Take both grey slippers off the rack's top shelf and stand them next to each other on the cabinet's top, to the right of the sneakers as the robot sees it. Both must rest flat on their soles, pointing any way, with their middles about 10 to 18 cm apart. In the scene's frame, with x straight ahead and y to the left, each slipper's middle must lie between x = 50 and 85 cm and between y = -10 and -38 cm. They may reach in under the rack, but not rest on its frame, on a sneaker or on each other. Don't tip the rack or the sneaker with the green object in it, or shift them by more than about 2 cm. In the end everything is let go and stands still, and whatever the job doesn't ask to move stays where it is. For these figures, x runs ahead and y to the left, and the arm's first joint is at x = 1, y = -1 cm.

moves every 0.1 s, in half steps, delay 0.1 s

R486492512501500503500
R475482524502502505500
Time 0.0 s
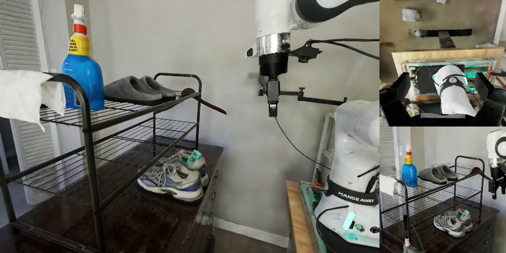C516 R566532394516599498539495592088e671462367

R445464548503504508491
R421448573506504511491
R401436595507506514485
R389430607507506514493
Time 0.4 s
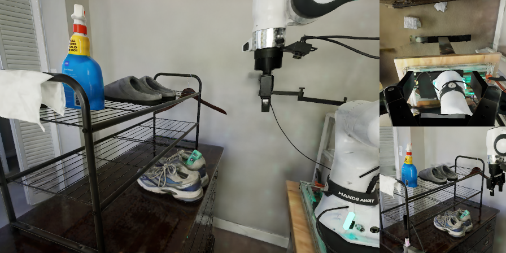C516 R559528398511599500541496591079e667460368

R383428611507504514486
R378428613507504514493
R374434612507504514486
R372438611507504514493
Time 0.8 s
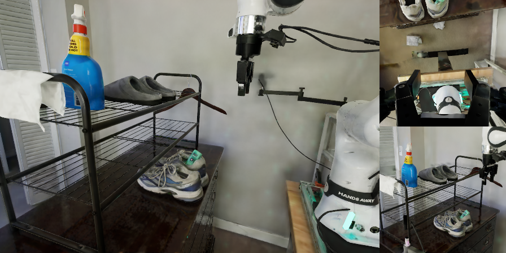C516 R544518413502600503545497589064e656454371

R368444611509502515486
R364450609509502515491
R362458609508502512494
R359464607507502509500
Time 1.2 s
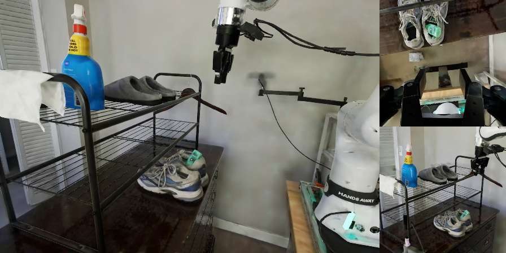C516 R525510427493600506548498588050e641449377

R355472606506500507500
R351476604506500507500
R348484602506500507500
R346490602508500508500
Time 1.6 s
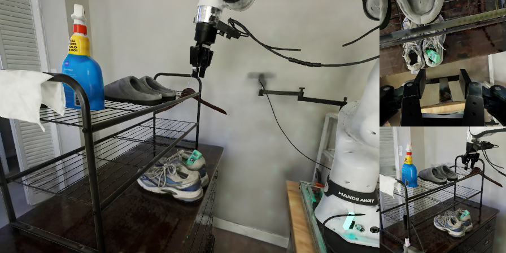C516 R506507439488599508550499587050e624448385

R352494598508500508500
R359494592506500507500
R383494576507500505500
R405490564505500504500
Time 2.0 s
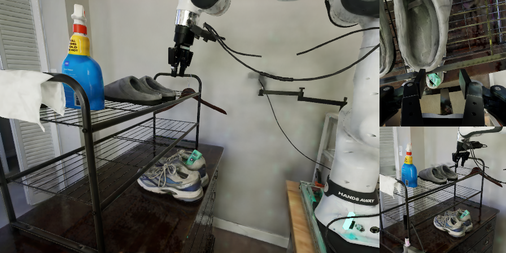C516 R486508451485598510551499586050e607452394

R439488546
R467486532
R487484521
R498484514
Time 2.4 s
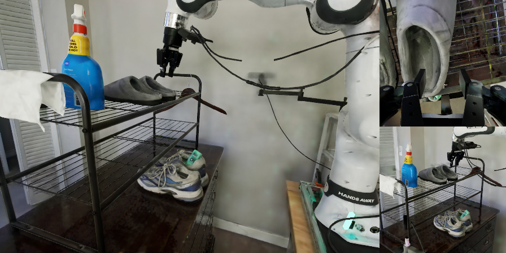C516 R476508456482598511551499586050e597456399

R503486512
R506490511
R504492510
R503498508
